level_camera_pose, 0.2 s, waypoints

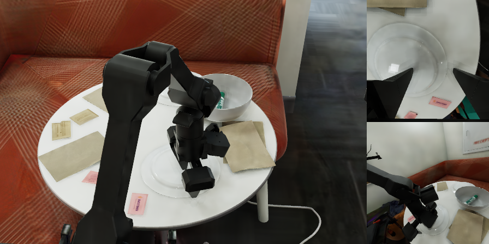R 11 767 771, 0 100 2, 24 2 -97, 86. Camera 790, 0 62 79, 100 0 0
R503692443500600502524502403086

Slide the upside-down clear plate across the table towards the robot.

R504692439500600501524501403086
